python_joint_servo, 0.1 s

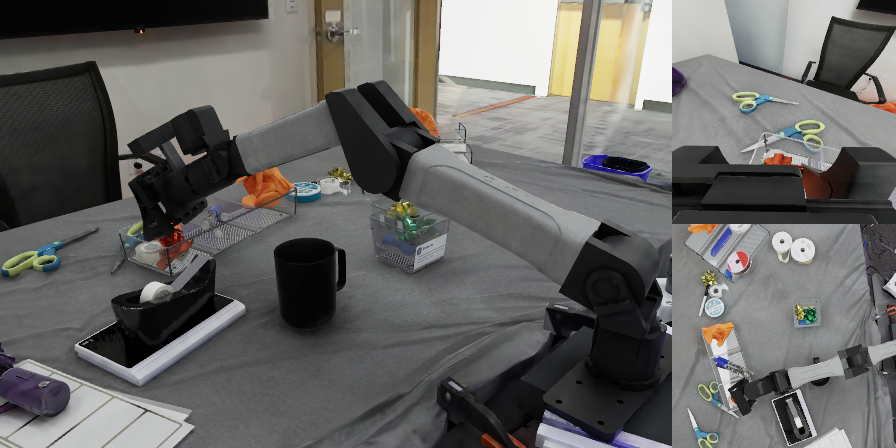R joints 10 163 141 -5 -8 -12, 702 141 55, 83 30 -47, 39 -91 12, 53. Camera -168 542 440, 68 -62 -39, -68 -73 -2
arm.servo_j([0.176, 2.851, 2.456, -0.095, -0.146, -0.205])
arm.gripper.move(0.053)

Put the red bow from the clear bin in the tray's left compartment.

arm.servo_j([0.177, 2.843, 2.444, -0.094, -0.141, -0.212])
arm.gripper.move(0.065)
